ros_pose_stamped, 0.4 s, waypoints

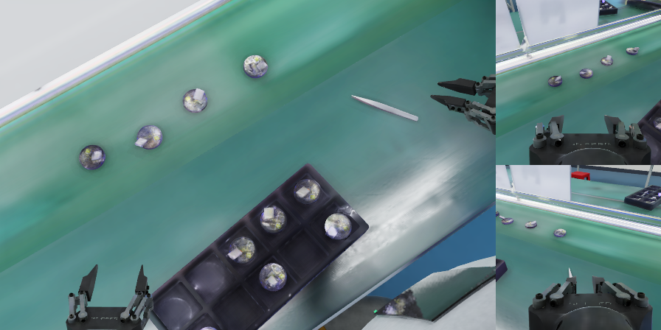R 326 -314 105, 77 36 -53, 43 -90 2, 23. L 352 236 112, 67 -42 -61, -54 -84 -1, 62. Camera 136 163 967, 28 -18 -94, -54 -84 0
right_pose: {position: {x: 0.3265, y: -0.3145, z: 0.1047}, orientation: {x: -0.852, y: -0.199, z: -0.474, w: 0.098}}
right_gripper: {position: 0.0225}
left_pose: {position: {x: 0.3515, y: 0.2364, z: 0.1121}, orientation: {x: 0.861, y: -0.257, z: 0.423, w: 0.118}}
left_gripper: {position: 0.0617}

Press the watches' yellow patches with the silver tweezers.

right_pose: {position: {x: 0.3460, y: -0.2955, z: 0.0407}, orientation: {x: -0.821, y: -0.277, z: -0.474, w: 0.159}}
right_gripper: {position: 0.0219}
left_pose: {position: {x: 0.4318, y: 0.1119, z: 0.0876}, orientation: {x: 0.798, y: -0.431, z: 0.376, w: 0.191}}
left_gripper: {position: 0.0613}
